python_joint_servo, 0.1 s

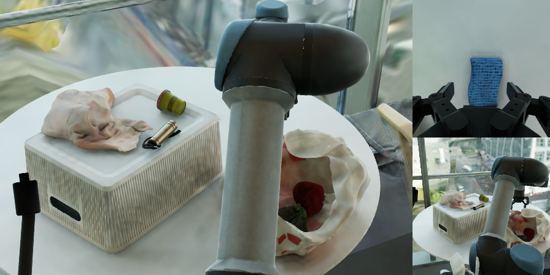R joints -200 -39 61 -110 -91 -20, 782 -150 70, -3 0 -100, -1 -100 0, 85. Camera -566 323 939, 82 -19 -55, -23 -97 0
arm.servo_j([-3.497, -0.687, 1.067, -1.920, -1.584, -0.348])
arm.gripper.move(0.085)

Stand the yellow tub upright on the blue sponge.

arm.servo_j([-3.400, -0.747, 0.893, -1.607, -1.667, -0.473])
arm.gripper.move(0.080)
